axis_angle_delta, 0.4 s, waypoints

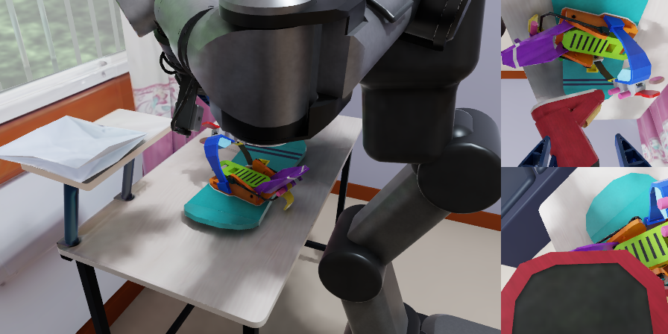R 268 -115 255, -9 75 -65, 75 -38 -54, 80. L 283 159 313, 3 -59 -81, 100 6 0, 46. Camera -64 816 601, 35 -79 -50, -91 -41 0

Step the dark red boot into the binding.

right position: -2.4 10.4 2.0; rotation: -0.05 -0.30 0.95 12.3; gripper: 3.9
left position: -0.1 0.0 0.0; rotation: -0.03 0.18 -0.98 0.7; gripper: 4.5
